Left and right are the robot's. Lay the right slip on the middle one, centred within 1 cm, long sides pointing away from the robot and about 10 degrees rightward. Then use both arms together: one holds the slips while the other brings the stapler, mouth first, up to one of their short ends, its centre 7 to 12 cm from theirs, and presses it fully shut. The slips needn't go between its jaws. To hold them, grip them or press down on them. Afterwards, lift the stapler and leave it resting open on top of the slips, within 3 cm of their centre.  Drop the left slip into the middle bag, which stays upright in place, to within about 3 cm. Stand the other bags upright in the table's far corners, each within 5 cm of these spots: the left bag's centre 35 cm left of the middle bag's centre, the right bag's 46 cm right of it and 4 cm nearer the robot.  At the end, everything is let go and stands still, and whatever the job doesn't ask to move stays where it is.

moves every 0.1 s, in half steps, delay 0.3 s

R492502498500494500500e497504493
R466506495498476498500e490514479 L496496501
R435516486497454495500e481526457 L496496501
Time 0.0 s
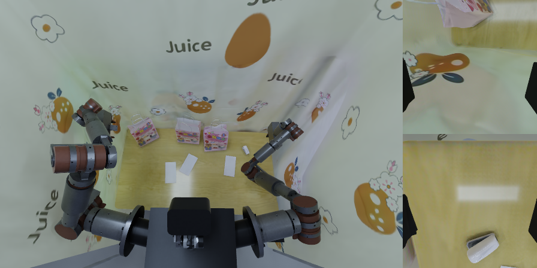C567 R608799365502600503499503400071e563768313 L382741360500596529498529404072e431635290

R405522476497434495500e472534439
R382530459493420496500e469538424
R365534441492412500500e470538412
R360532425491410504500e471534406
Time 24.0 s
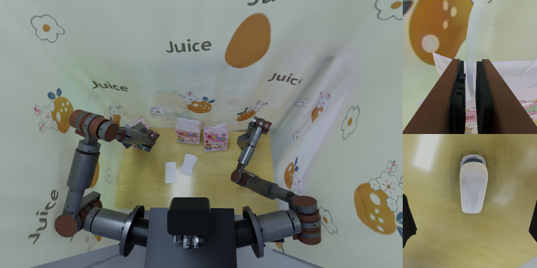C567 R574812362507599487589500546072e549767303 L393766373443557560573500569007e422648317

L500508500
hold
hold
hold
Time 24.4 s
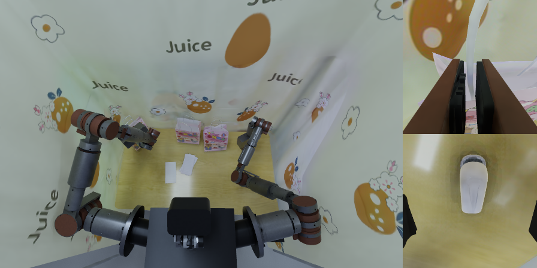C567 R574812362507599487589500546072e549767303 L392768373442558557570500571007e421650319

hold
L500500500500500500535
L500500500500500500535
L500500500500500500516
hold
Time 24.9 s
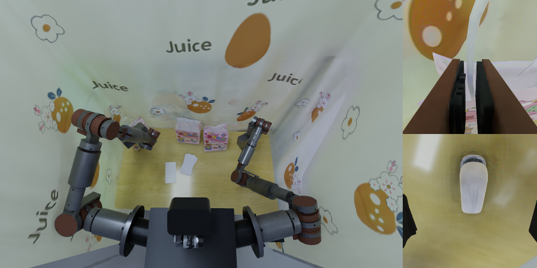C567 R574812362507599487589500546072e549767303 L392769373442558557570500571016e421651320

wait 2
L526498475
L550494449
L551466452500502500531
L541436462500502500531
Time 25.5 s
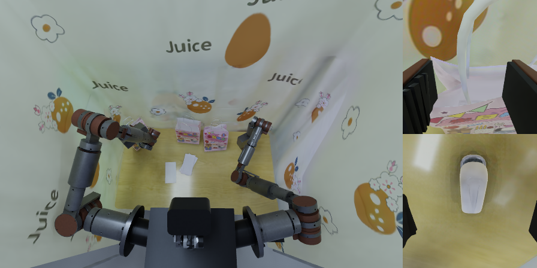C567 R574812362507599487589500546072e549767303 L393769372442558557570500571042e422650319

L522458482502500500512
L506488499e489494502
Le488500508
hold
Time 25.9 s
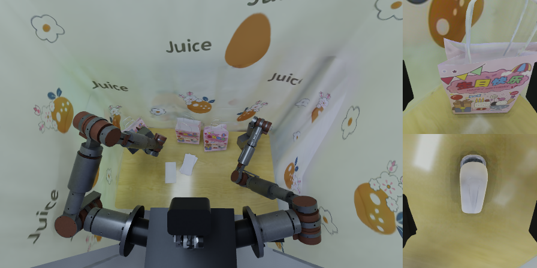C567 R574812362507599487589500546072e549767303 L402761363442557558571500571073e425645312

hold
hold
Le496498499
L505500503499502496500e497494495
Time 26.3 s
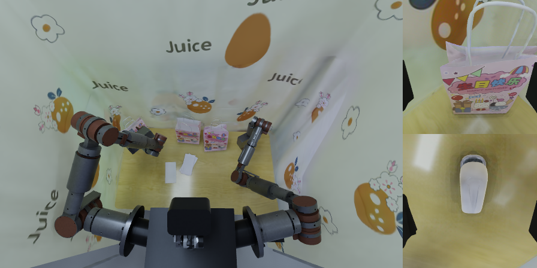C567 R574812362507599487589500546072e549767303 L402760363441557558570500571073e424644312

L511498506500502492500e499488487
L516494510502504490500e500484482
L521490515502506488500e501480478
L527486516503506484500e500476471
L533484517504506480500e501474465
L539478520504508480500e502472460
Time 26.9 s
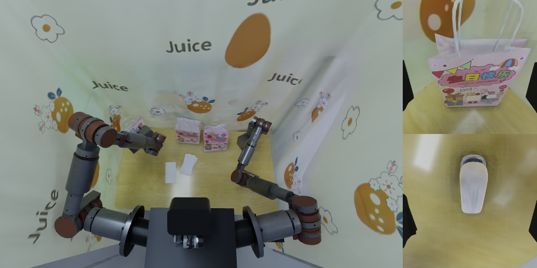C567 R574812362507599487589500546072e549767303 L405760364447561559572495569073e424642309

L544472522507510479500e502470453
L549466521507510477500e501468449
L553460521505512475500e498466442
L557452520506514473500e499468436
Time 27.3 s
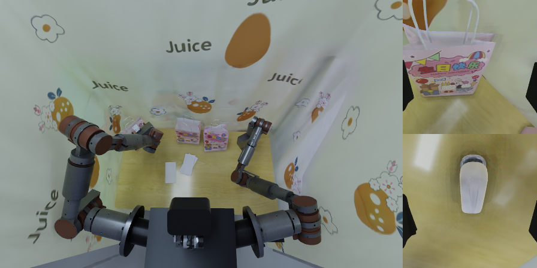C567 R574812362507599487589500546072e549767303 L414757368461567563574482565073e424636301

L562442517508516471500e498468432
L567434514510518471500e497470428
L570426509510520471500e497474426
L571418503508520471500e496476422
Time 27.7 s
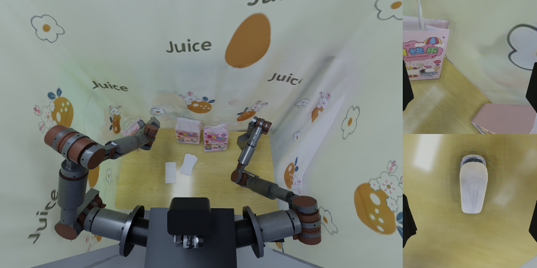C567 R574812362507599487589500546072e549767303 L427748372482570569575464556073e424629288

L572408499510522471500e495480417
L571400493513524470500e497484418
L570394480512524472500e496488415
L572388468512528474500e494492413
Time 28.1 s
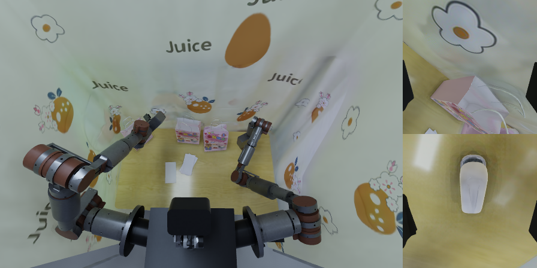C567 R574812362507599487589500546072e549767303 L444732373510567574572444541073e423623272

L568386461512528474500e496498415
L564382450514530474500e496502415
L560382439515532477500e495506417
L553384432515530479500e495510419
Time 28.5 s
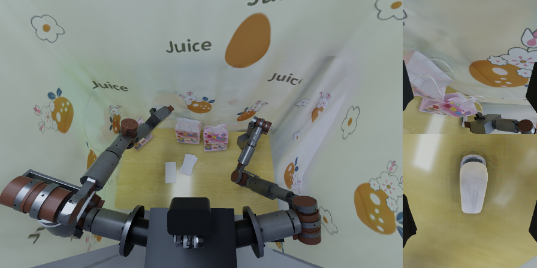C567 R574812362507599487589500546072e549767303 L459712369536557574564427524073e423621257

L547388424514530481500e494514421
L541392415516530483500e493516425
L536396407516530483500e495520427
L529404404515530485500e496522434
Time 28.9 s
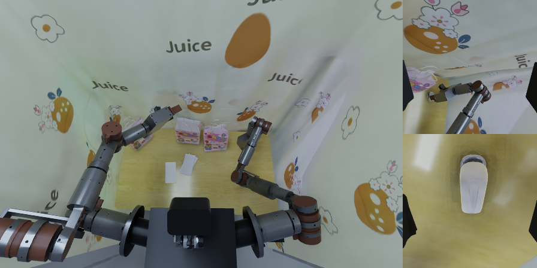C567 R574812362507599487589500546072e549767303 L473684353565539565552414499073e422623237

L521414402515530489500e497524438
L516424403514528491500e498524444
L512432404514526491500e497524448
L507442408514524493500e496524452
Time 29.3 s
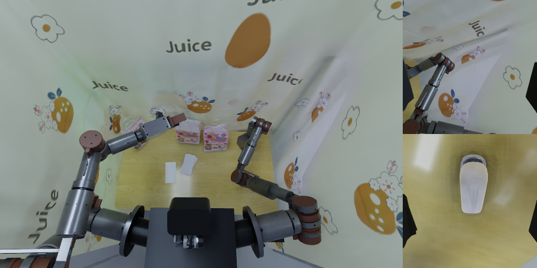C567 R574812362507599487589500546072e549767303 L481663333583523550538410479073e420627222

L502452413511522494500e497524456
L500460422511520494500e497522465
L498468432511516496500e498520469
L496476442509514498500e500518473
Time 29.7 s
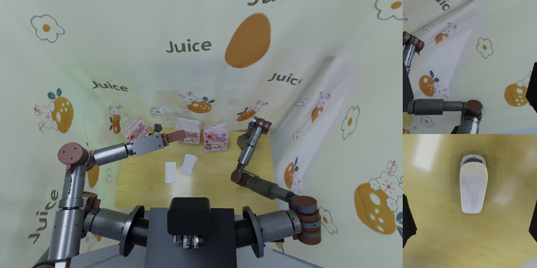C567 R574812362507599487589500546072e549767303 L484649312593514534526411463073e420632211

L497482454506512499500e498514481
L498488469504506499500e499510485
L498494481e500508490
L499498494e498502498
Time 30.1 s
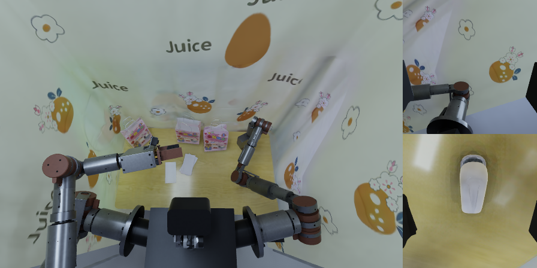C567 R574812362507599487589500546072e549767303 L483643297597509522519413454073e420636204

hold
hold
hold
hold
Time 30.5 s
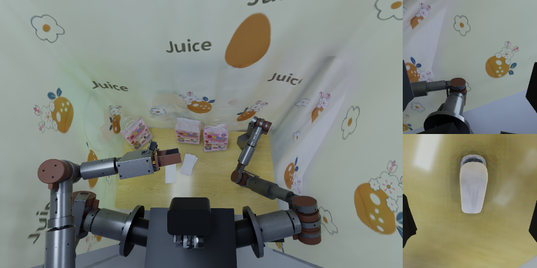C567 R574812362507599487589500546072e549767303 L483642294597508521517414453073e419637202

L495480495504502499500e498498500
L484428478516504493500e495504493
L463366451530506486500e492514480
L441320412545508481500e488522469
L419302362557508483500e486530460
L400312309566506489500e481536453
L387346263575502495500e480542451
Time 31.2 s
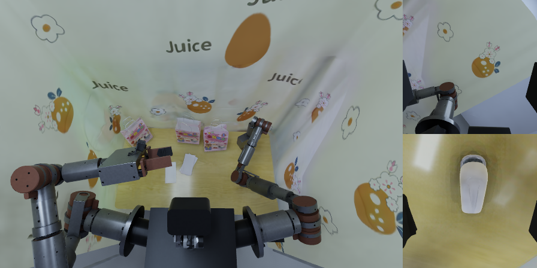C567 R574812362507599487589500546072e549767303 L477621286598498517509422439073e418640199

L387404235575498504500e478546450
L392468228575488514500e474550449
L405526247570478519500e474552451
L423570285561470519500e475554456
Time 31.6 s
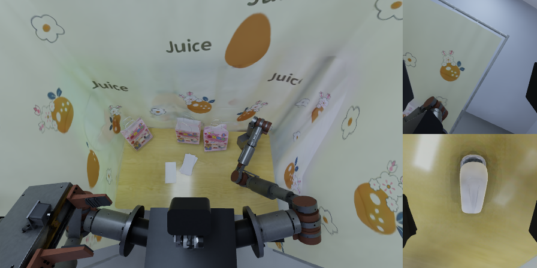C567 R574812362507599487589500546072e549767303 L459587249599486508501455411073e415646191

L435594323554464518500e476554458
L449604366539460517500e479550465
L458594409529462510500e482542472
L467570444522472505500e486534479
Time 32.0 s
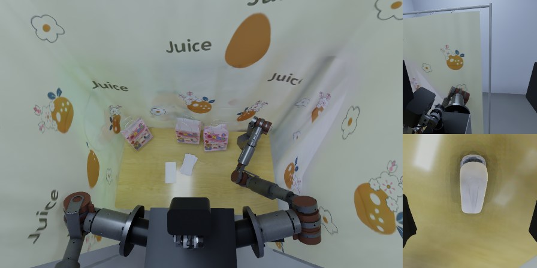C567 R574812362507599487589500546072e549767303 L436593190598495520520511403073e409658180

L484542470511482504500e492520488
L494514489504494501500e495506497
hold
hold
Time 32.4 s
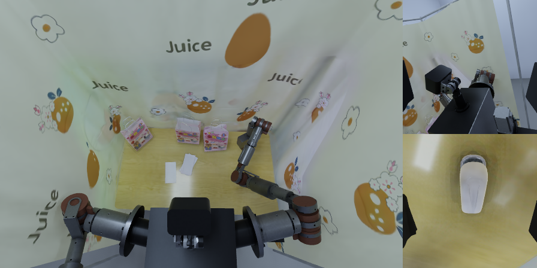C567 R574812362507599487589500546072e549767303 L428610173591497541540532414073e405667174

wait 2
L497500497e498500500
L490498490501504496500e496500499
L480496479504508491500e498502500
L468496467509510488500e494502499
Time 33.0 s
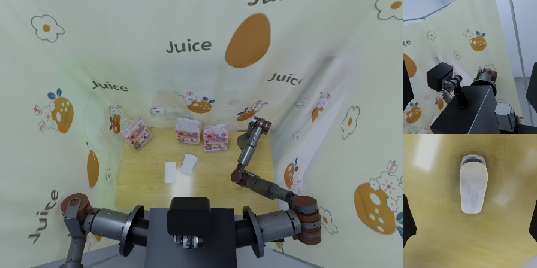C567 R574812362507599487589500546072e549767303 L428612171590497544542533416073e405667174

L459500454512514484500e493502496
L449504442516518481500e491504496
L439510432521520478500e489504496
L433520422523520476500e485504495
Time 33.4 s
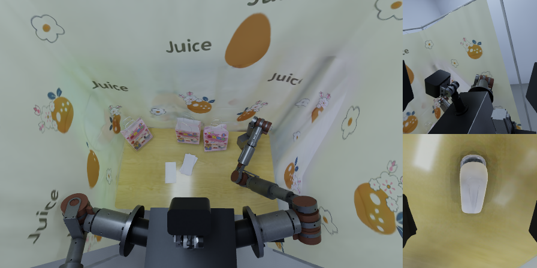C567 R574812362507599487589500546072e549767303 L423611166592489537539534414073e404667173

L429534411529518478500e483506492
L424550404536518475500e481508492
L429570401542516476500e486512491
L435590402546512477500e484514490
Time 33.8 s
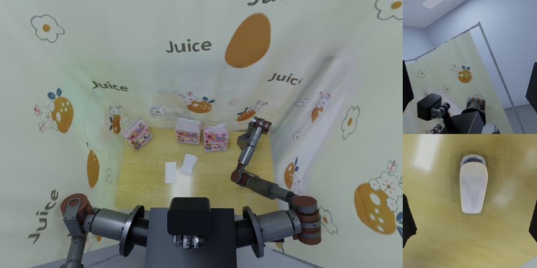C567 R574812362507599487589500546072e549767303 L410614150593469519532543415073e401668172

L443608404550508476500e484514490
L458628411554502477500e484516490
L475642425554496479500e484518488
L496650440554490479500e486518489
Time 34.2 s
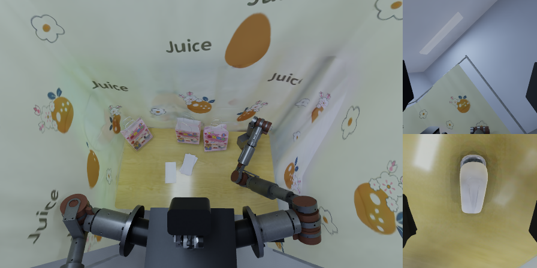C567 R574812362507599487589500546072e549767303 L395631128587450496532563429073e398671170

L517652457556486479500e488518489
L534646476553482481500e490518490
L548638496549476482500e490520490
L559624511545472481500e490522490
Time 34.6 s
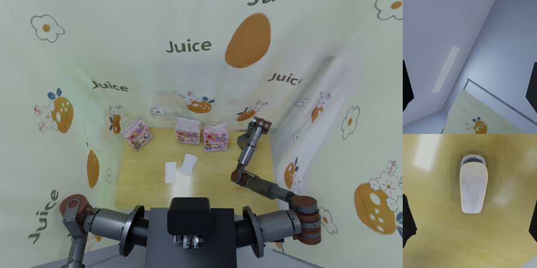C567 R574812362507599487589500546072e549767303 L392661113579443476546580461073e394675168

L564608524541474480500e491520492
L566590535534474483500e493518492
L562568538528474483500e495518493
L553552538524476485500e495516495
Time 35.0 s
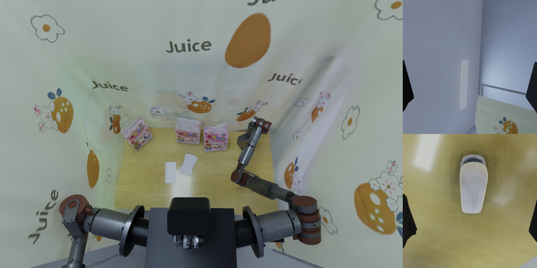C567 R574812362507599487589500546072e549767303 L402690113576443470560580501073e392679166

L542538533519480488500e497512495
L531524527514486491500e498508498
L519512516507492495500e500504498
L507504506e500502500
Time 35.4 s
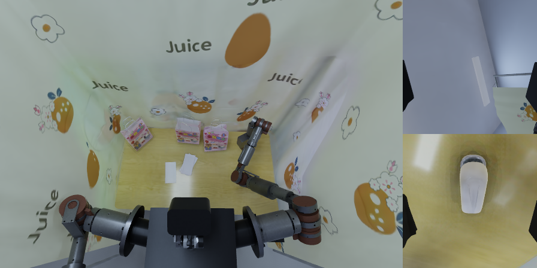C567 R574812362507599487589500546072e549767303 L415704120575440472566570529073e391682165

hold
hold
hold
hold
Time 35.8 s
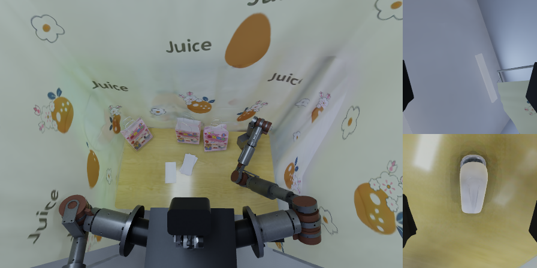C567 R574812362507599487589500546072e549767303 L418707123575440473566566536073e391683164

L500506500502500498500e500504498
L500524502507500497500e497518495
L501548506514500493500e491534492
L502572511521498488500e488554489
L504594517528498485500e488574487
L507612526534498483500e486588489
L511626537539498478500e483604494
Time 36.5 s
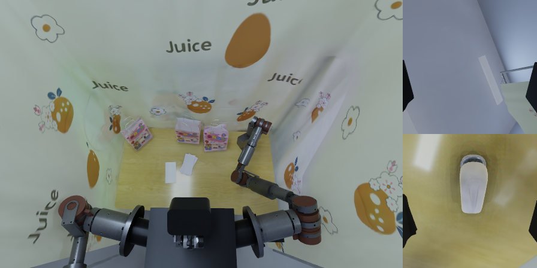C567 R574812362507599487589500546072e549767303 L419714124573439469569560541073e390689163

L512636550542498474500e484618501
L515642565547498473500e485630511
L519646582551500472500e487638522
L524644597552502468500e488646536
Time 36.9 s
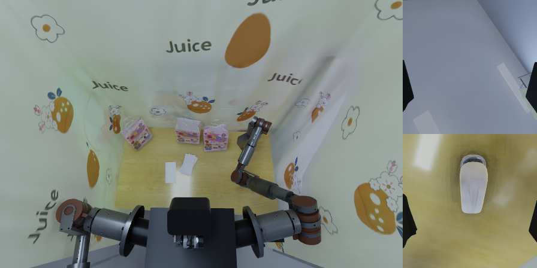C567 R574812362507599487589500546072e549767303 L420735129565439456574541553073e387705161

L528640610554504467500e491652553
L531632625558506465500e494652568
L532620638559508463500e498650585
L534604646559510463500e503642603
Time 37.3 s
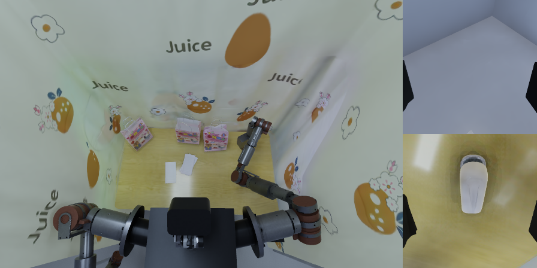C567 R574812362507599487589500546072e549767303 L424766146553446435579502562073e384734166

L535588651558510465500e506632616
L535572653557512465500e509618629
L533558654557516465500e513608642
L531542652556518467500e515590650
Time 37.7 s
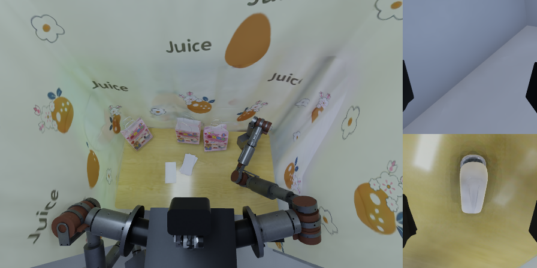C567 R574812362507599487589500546072e549767303 L432794178535471411575451545073e384769187

L530528647555520471500e519574653
L527516641553520472500e521556654
L523504632548520475500e519540651
L521496623547520479500e520524647
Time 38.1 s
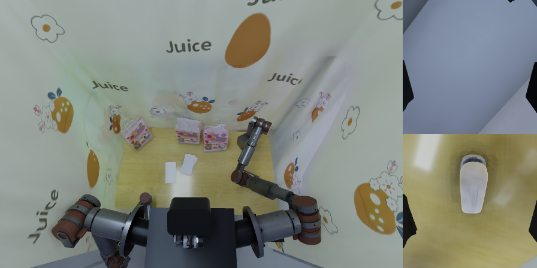C567 R574812362507599487589500546072e549767303 L438805210520504402562422509073e386790216

L517490610545520481500e520512637
L514484597538520484500e518500625
L512482586535518487500e517492614
L509482575531516488500e516488599
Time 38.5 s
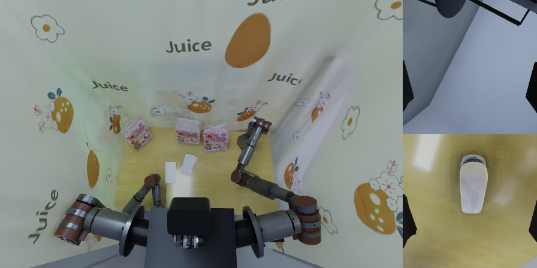C567 R574812362507599487589500546072e549767303 L443806235510533406547415475073e390799244

L505484562526514491500e514486581
L506486550522510494500e511486564
L503490533515508495500e507488546
L502494519509504498500e503494525
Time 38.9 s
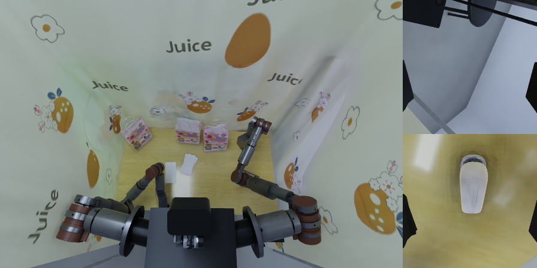C567 R574812362507599487589500546072e549767303 L445803253503556417533421448073e394798269

L501498506e502498509
hold
hold
hold
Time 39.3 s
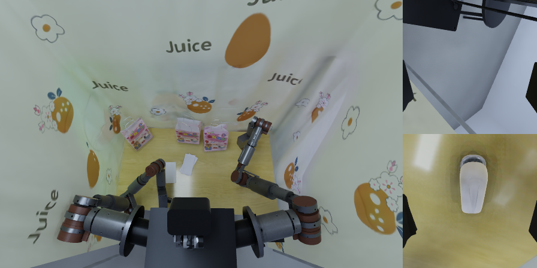C567 R574812362507599487589500546072e549767303 L446801261500565424527427437073e395796279

hold
L503502505e502500500
L512508519503492503500e505498503
L525516536510480508500e511498504
L533524554514472513500e517496506
L536530571516464514500e521494507
L537532586521458517500e523494507
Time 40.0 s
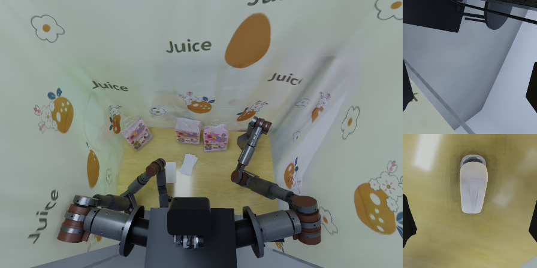C567 R574812362507599487589500546072e549767303 L447802264501567426531430436073e396795279

L535534597522456521500e529492510
L527534606522452523500e532490511
L517532610522450523500e533490509
L506530614523450525500e533488509
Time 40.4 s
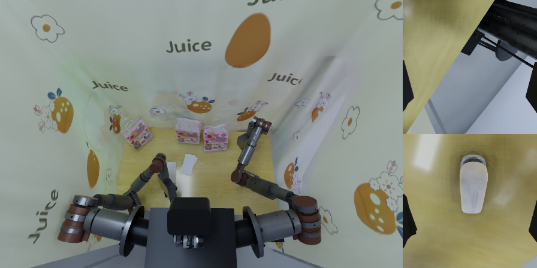C567 R574812362507599487589500546072e549767303 L455809280512578438557444440073e401794281

L495526609523450525500e533488509
L486522603521452525500e531488509
L478516595519454525500e531486509
L474510584517458524500e531486509
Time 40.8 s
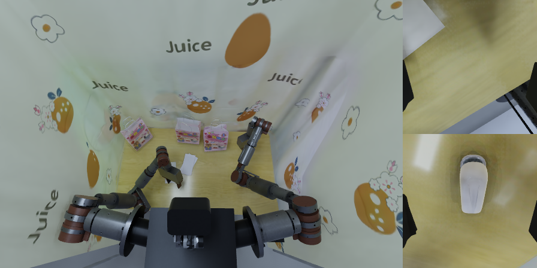C567 R574812362507599487589500546072e549767303 L458816304516590459586467460073e408792283

L469508571516464522500e527488508
L470504557512470519500e523490505
L474502544509476516500e519490506
L481498531508482512500e514492503
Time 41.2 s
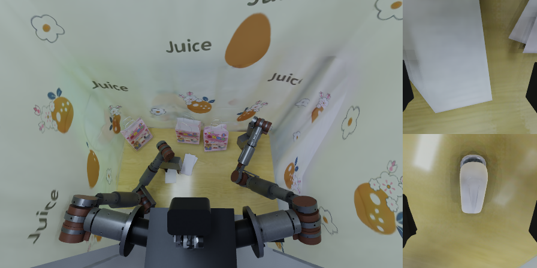C567 R574812362507599487589500546072e549767303 L453820324508597478599489488073e414789284

L488498518505490507500e508496502
L497500505e502498500
hold
hold
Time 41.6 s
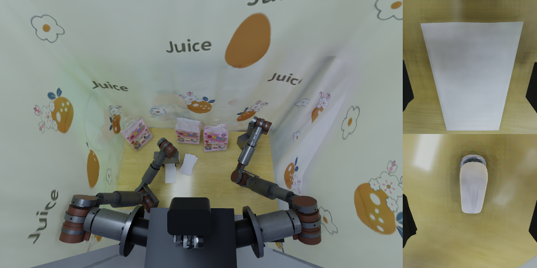C567 R574812362507599487589500546072e549767303 L449820332501599485600500504073e418787285

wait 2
L502508502500500502500
L505516503499498504500
L505516503499498506500
L505516503500500508500e469500528
L503510503e467502528
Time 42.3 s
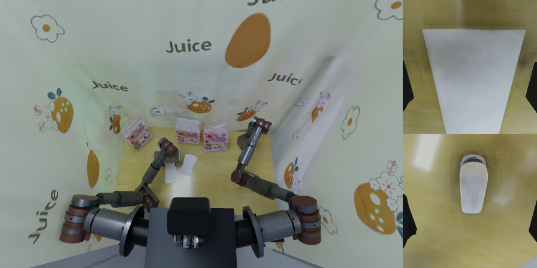C567 R574812362507599487589500546072e549767303 L449821334499599485600502506073e418787286

L497502503
hold
hold
hold
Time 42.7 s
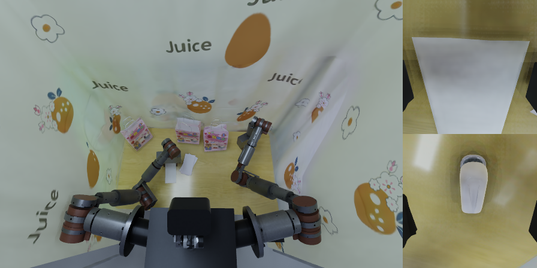C567 R574812362507599487589500546072e549767303 L449824334495599485600506507073e414787289

L500504498
L502508498500502500500
L500508498e472502518
L498504500e462502527
L492502500
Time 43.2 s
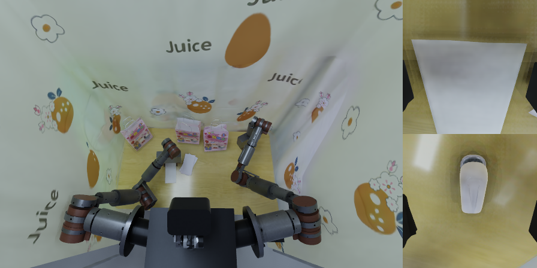C567 R574812362507599487589500546072e549767303 L450824335495599486600506507073e414787290

L490500500500498500500
L490500498500494500500e470500516
L492500498e462500523
L492502500500496498500
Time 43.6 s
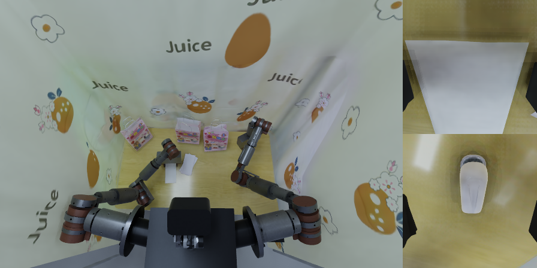C567 R574812362507599487589500546072e549767303 L450825334496599485600505506073e409787292

L492502498499494494500
L494502499502496492500e463504509
L494504499501496494500e456502513
L494502499
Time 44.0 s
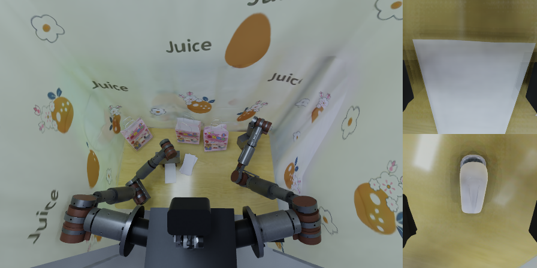C567 R574812362507599487589500546072e549767303 L448825334497599485599504509073e404788295

L498500500
hold
hold
L500500500500500500495
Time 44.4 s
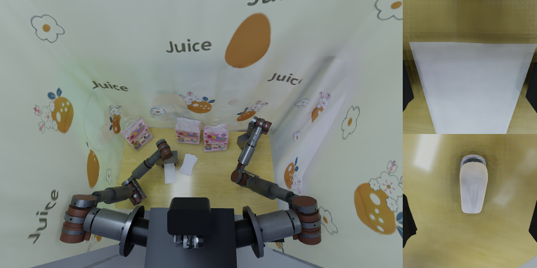C567 R574812362507599487589500546072e549767303 L447825334501599486599500512073e398788296

L500500500500500500495
L500500500500500500495
L500500500500500500495
L500500500500500500495
L500488500500500500508
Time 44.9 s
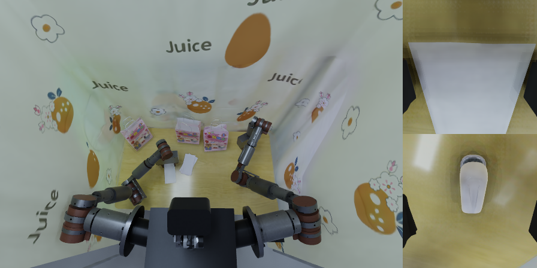C567 R574812362507599487589500546072e549767303 L447825334501599486599500512070e398788296

L500476500
L500484502
L502496502e487496512
Le485496511
